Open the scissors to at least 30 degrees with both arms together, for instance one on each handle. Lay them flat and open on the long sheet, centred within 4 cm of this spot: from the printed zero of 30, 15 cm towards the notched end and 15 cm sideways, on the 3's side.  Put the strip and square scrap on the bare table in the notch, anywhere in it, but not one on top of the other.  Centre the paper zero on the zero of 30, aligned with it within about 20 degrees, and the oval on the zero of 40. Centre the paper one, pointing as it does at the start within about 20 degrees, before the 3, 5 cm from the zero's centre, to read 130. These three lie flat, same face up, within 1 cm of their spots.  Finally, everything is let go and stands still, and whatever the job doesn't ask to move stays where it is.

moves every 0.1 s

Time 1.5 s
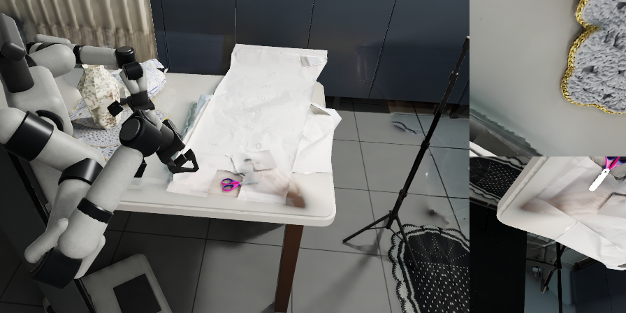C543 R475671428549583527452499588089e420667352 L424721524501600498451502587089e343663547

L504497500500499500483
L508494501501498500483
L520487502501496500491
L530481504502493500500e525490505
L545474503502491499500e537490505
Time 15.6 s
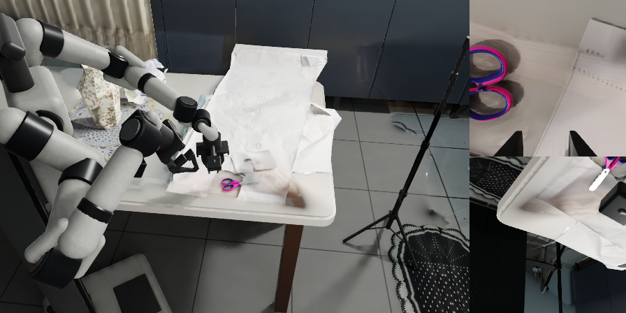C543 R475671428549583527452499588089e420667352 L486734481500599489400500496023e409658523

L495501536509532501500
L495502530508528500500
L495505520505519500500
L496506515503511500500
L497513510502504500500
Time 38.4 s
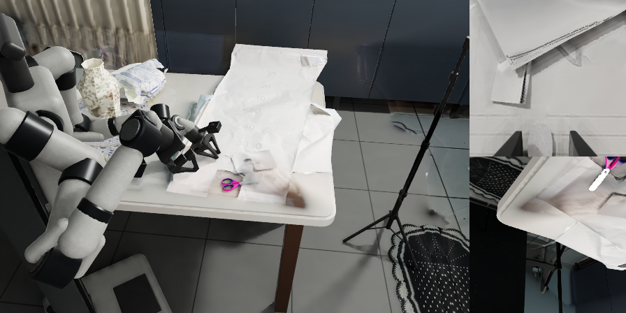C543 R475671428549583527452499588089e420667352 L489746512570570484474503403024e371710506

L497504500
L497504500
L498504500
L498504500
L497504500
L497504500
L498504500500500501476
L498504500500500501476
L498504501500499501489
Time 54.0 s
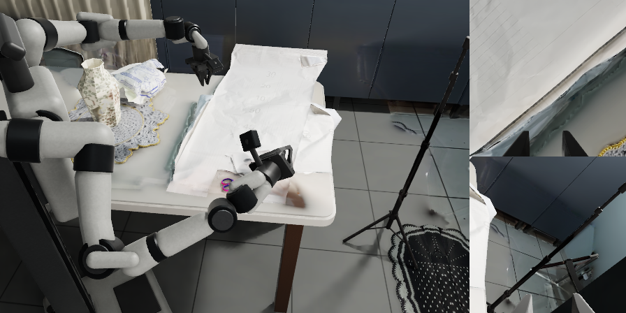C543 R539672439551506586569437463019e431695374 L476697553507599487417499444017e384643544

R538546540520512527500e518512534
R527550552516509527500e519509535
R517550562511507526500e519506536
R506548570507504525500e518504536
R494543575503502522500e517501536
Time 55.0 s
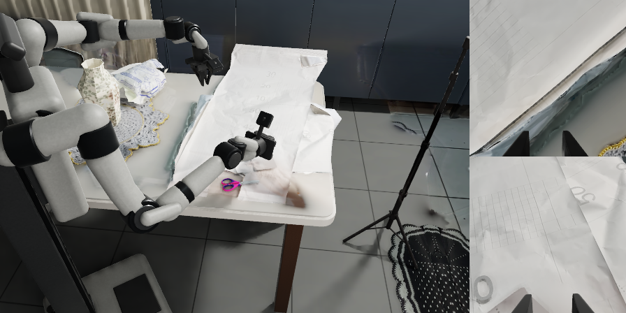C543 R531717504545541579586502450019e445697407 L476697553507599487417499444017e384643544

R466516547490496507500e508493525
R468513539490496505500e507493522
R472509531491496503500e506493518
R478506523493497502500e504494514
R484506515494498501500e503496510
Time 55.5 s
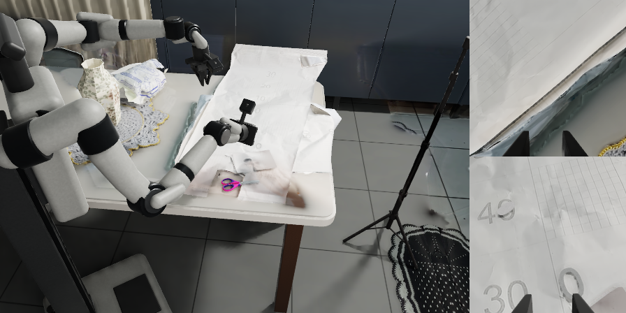C543 R516723520536555575590502456019e448694416 L476697553507599487417499444017e384643544

R491504508496499500500e502497506
R497502503e501499503
hold
R501502499
R500502499
R500502499
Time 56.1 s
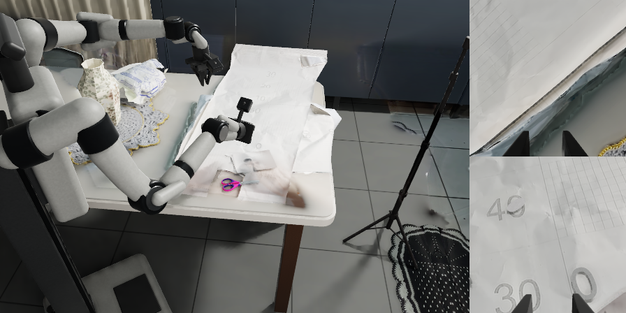C543 R514723521536557574590501456019e448694417 L476697553507599487417499444017e384643544

hold
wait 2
R501505501
R502508502
R504517505
R506521509
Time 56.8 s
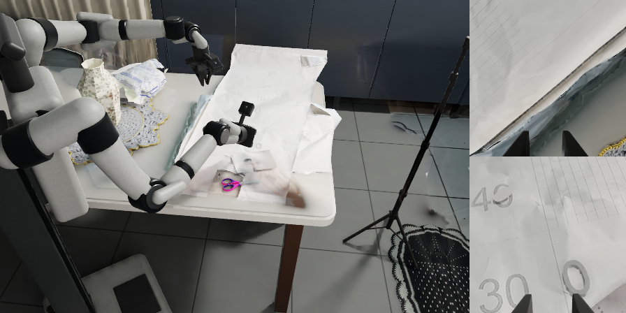C543 R517729521537558572589499455019e448693419 L476697553507599487417499444017e384643544

R507527512
R508526514
R508517513
R507508511
R507498507
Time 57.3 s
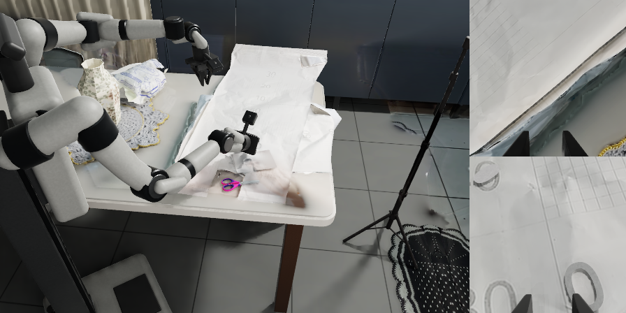C543 R519741526536559572590500456019e448692427 L476697553507599487417499444017e384643544

R505495503
R503495501
R502497500
R502497500
R502498500
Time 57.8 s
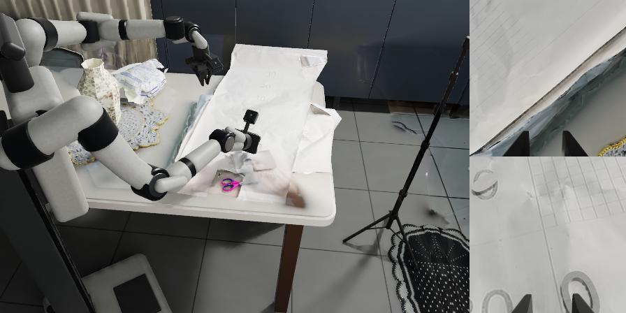C543 R520740527536558573590500456019e448692427 L476697553507599487417499444017e384643544

hold
hold
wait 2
R501501501
R503502502500498500500
R503503503500496501500
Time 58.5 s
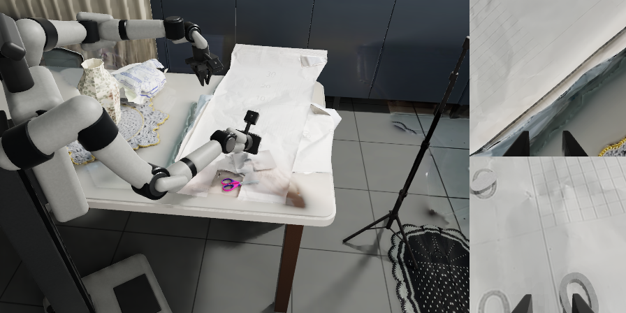C543 R521741527534558574591501458019e449691428 L476697553507599487417499444017e384643544

R503500503
R503500503
R502502503500499499500
R501504502
R501504502
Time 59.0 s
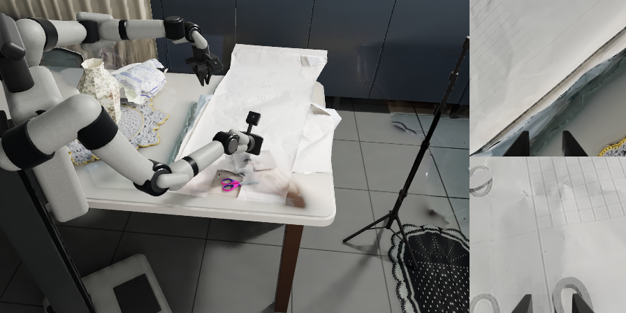C543 R522742527533558574591500459019e449689430 L476697553507599487417499444017e384643544

R500504502
R500503502
R500503501
R500505501
R500504501
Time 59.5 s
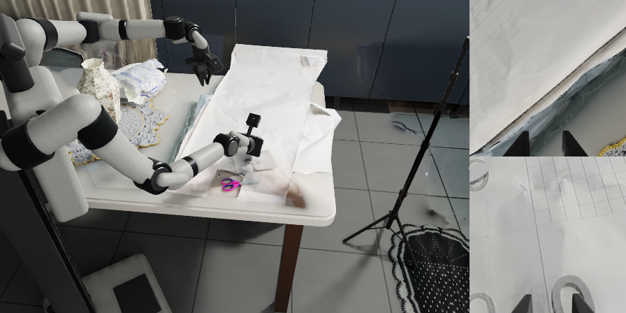C543 R522744528533558574591500459019e449689431 L476697553507599487417499444017e384643544

R499504501
R500503501
R500504501
R499505500
R498505500
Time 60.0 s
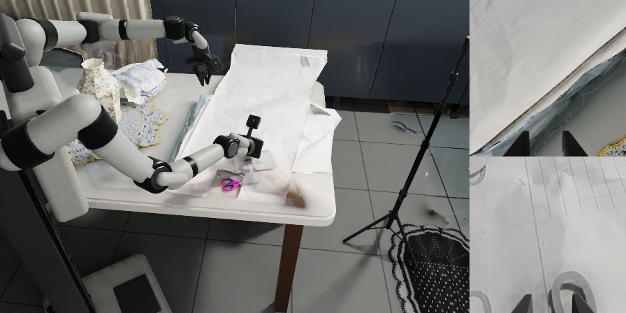C543 R523746528533558575591500459019e449689432 L476697553507599487417499444017e384643544

R497506499
R498504500
R499503500
R498504500
R498503499
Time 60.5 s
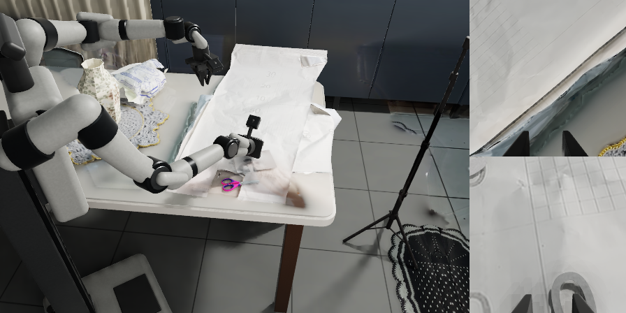C543 R523746528534557575591499460019e449689432 L476697553507599487417499444017e384643544

R498504499
R498503500
R498503500
R498503499
R499503500500499501481
R499502500500499501481
R498502500500499501493
R499502499
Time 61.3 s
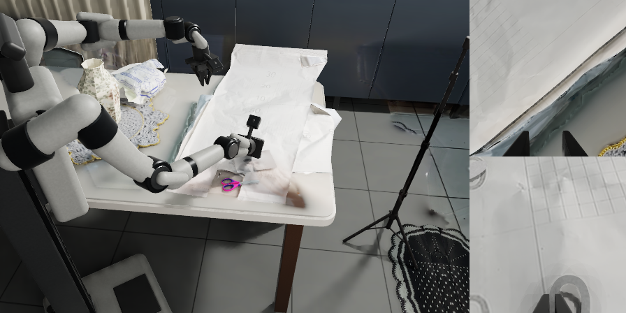C543 R523746528533556576592500460002e449689432 L476697553507599487417499444017e384643544

R499502499
R498502500
hold
R499502500
R499501500
R499502499
R499502499
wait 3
R499499500
R499497500
R499494499
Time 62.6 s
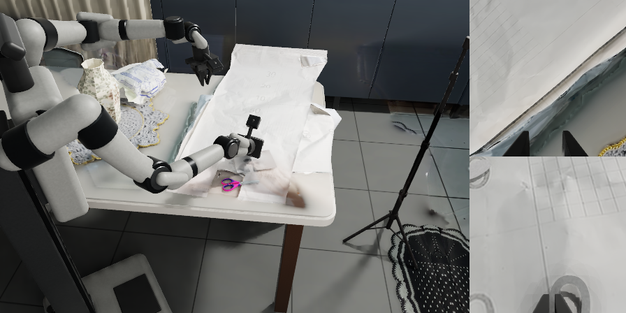C543 R522746528532557576592501460002e449689432 L476697553507599487417499444017e384643544

R500491499
R501490499
R503487499
R502487501
R502489502
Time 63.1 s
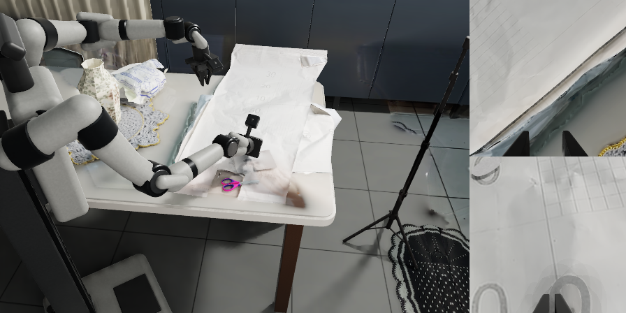C543 R520744527530558575592502461002e449690429 L476697553507599487417499444017e384643544

R499492502500498498498
R497491502500497498498
R494489502501495497498
R490489504502494498498
R487491503501493498498
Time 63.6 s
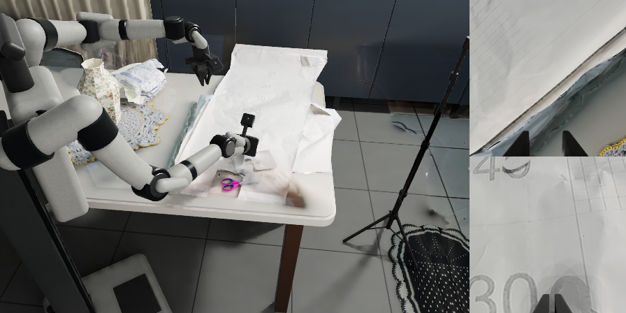C543 R516744527525558577595501468002e449691426 L476697553507599487417499444017e384643544

R486491502501492498498
R487490503501492498498
R489491503501493498499
R492491503501495498499
R496491504501496498499
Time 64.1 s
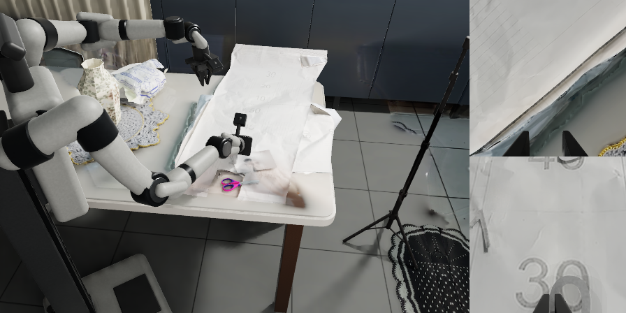C543 R509743527517559579598501479002e449691422 L476697553507599487417499444017e384643544

R501494505502497498499
R504496507
R505495505
R504489506
R505489505
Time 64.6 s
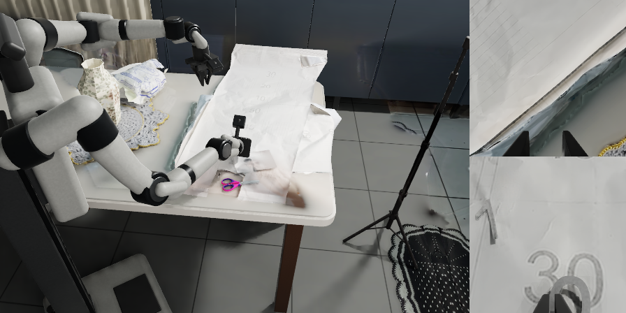C543 R508746528514559579598502481002e449691422 L476697553507599487417499444017e384643544

R505489504
R505489504
R505489504
R505492503
R503495502
R502497501
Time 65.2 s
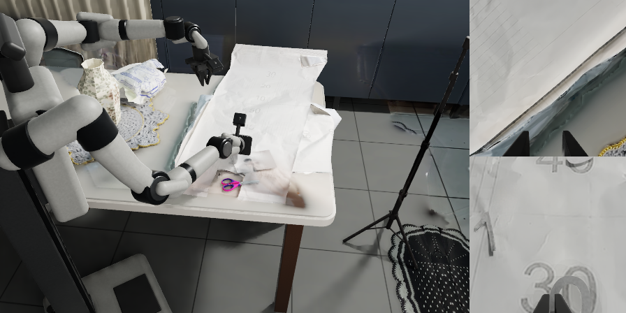C543 R508744529515558580598501481002e449691423 L476697553507599487417499444017e384643544

hold
hold
R501500502
R501501503
R503502505
R506504504
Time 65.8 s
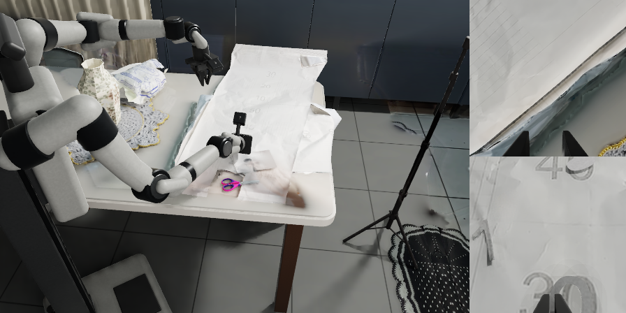C543 R509744530516558580598500481002e449691424 L476697553507599487417499444017e384643544

R506504504
R503503504
R501503503
R500504501
R500504500
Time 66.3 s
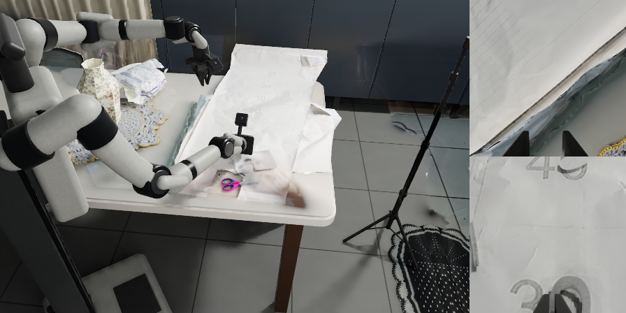C543 R511746531516557580598500481002e450690427 L476697553507599487417499444017e384643544

R500504500
R500504499
R500503499
R500503498
R499503498
R499503498
R500502499
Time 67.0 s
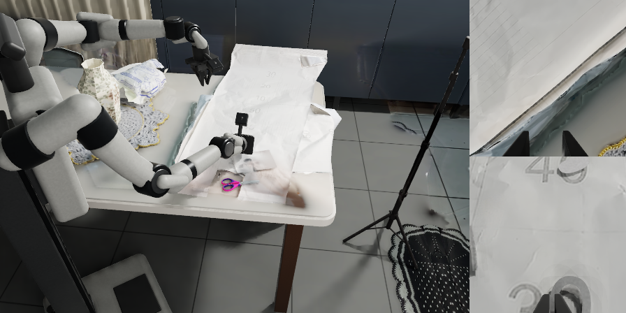C543 R511746532516557581598499481002e450690428 L476697553507599487417499444017e384643544

hold
R500502498
R500502499
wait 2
R500502499
hold
R500499498
R499498497
R499497497
R498498497
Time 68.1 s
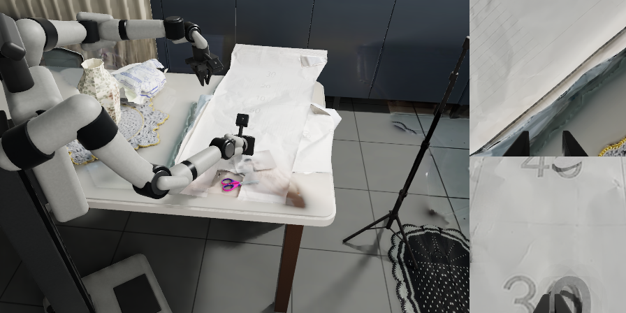C543 R511746530516557580598499481002e450690427 L476697553507599487417499444017e384643544

R498499499
R497500501
R497499503
R497498503
R497498503
R497498503
R497499503
R498500502
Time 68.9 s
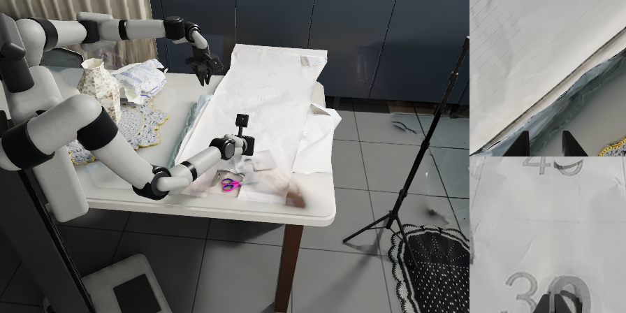C543 R511746530516557581598500481002e450690426 L476697553507599487417499444017e384643544

hold
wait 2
R500499501500500500514
R500499500500500500508
R500499500500500500506
hold
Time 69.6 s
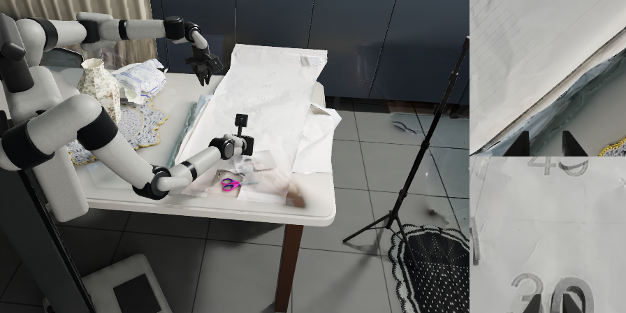C543 R510746531515557581598500482010e450690426 L476697553507599487417499444017e384643544

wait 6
R501496500
R501493500
R501488500
R501487499
R498488501
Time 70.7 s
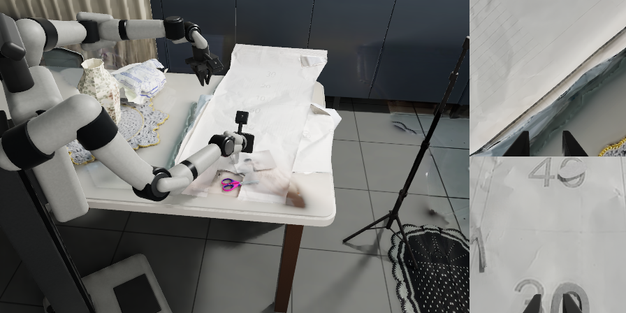C543 R510742530515557581598501481010e450690425 L476697553507599487417499444017e384643544

R496489504
R485491509497497500513
R476490512495495500513
R474491515494493500509
R478495513494493500500
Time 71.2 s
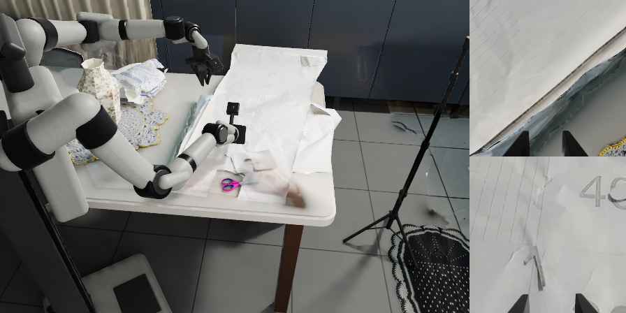C543 R502738535510563577599500487023e451688425 L476697553507599487417499444017e384643544

R489502510497496500500
R495509510
R499509505
R499503502
R499498502
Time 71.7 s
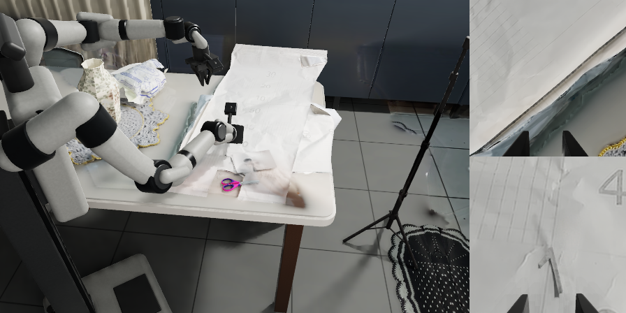C543 R500741537508565575599500489023e451687428 L476697553507599487417499444017e384643544

R499498502
R499498502
R499498502
R500498502
hold
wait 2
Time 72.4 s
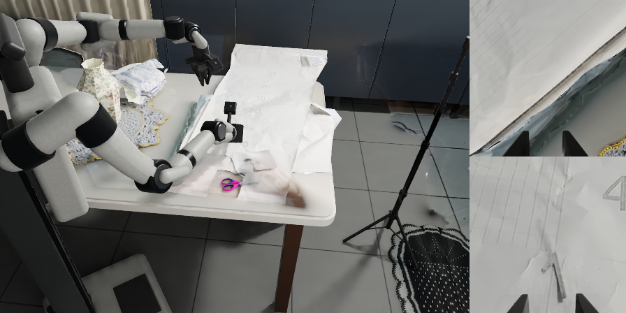C543 R499740537508565576599500490023e451687429 L476697553507599487417499444017e384643544

hold
R501502502
R502503504
R502507508
R503509509
R502510507
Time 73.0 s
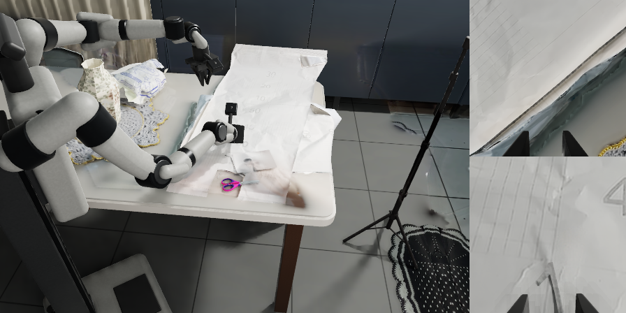C543 R500743540508565576599500490023e450687433 L476697553507599487417499444017e384643544

R500511504
R500509501
R500507500
R500506499
R499508498
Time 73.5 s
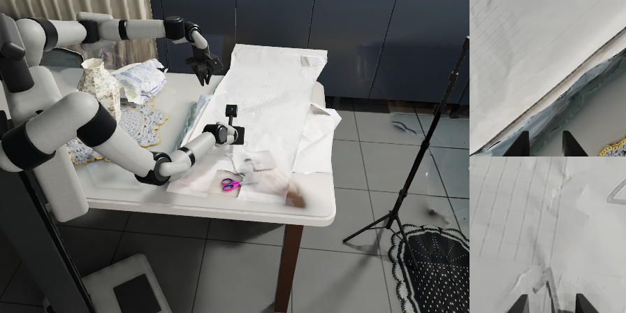C543 R501746541508564577599499490023e449686435 L476697553507599487417499444017e384643544

R499507497
R498507497
R498507497
R498507497
R498507497
R498507497
R498507497
R498507496
R498507497498500501477
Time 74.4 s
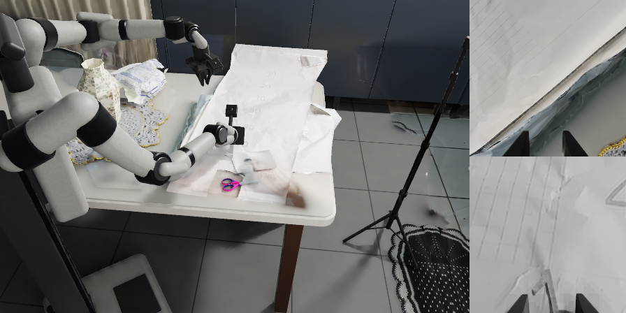C543 R501746541508563577600499490017e449686435 L476697553507599487417499444017e384643544

R498506497499500501478
R498506497499500501490
R498505497
R499504497
R499504497
R499504498
R499504498
R499504498
R499504498
R499504497
R499504498
R499504498
R499504498
R499500497
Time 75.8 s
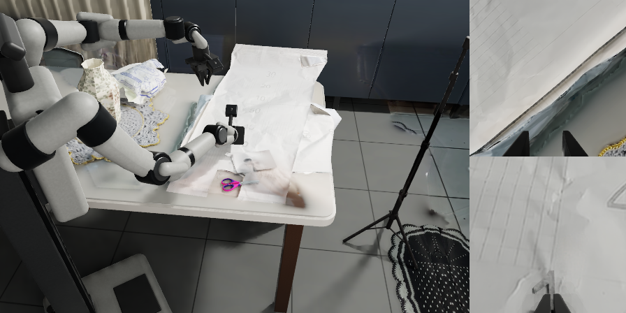C543 R501746542508563577600499490001e449686435 L476697553507599487417499444017e384643544

R499497497
R500494498
R500491500
R499488501
R500487500
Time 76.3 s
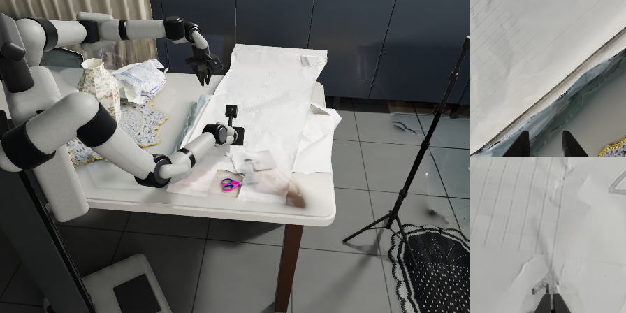C543 R500745539507565576599501490001e450687433 L476697553507599487417499444017e384643544

R501488502
R501490502501498498500
R500492498501497498500
R500490496501496498500
R500489493501494499500
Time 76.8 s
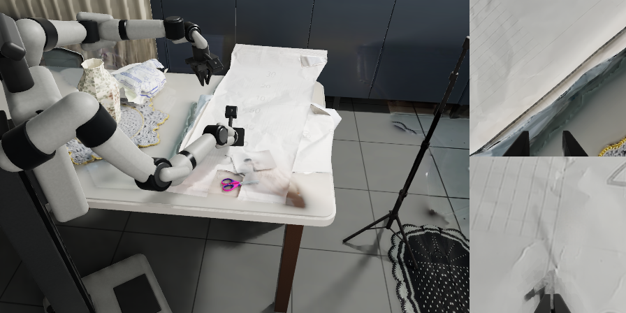C543 R500745536505565575600501493001e451687430 L476697553507599487417499444017e384643544

R499490491501493499500
R500490489501493498500
R501487490502493498500
R501488495502494498500
R502489498502495498500
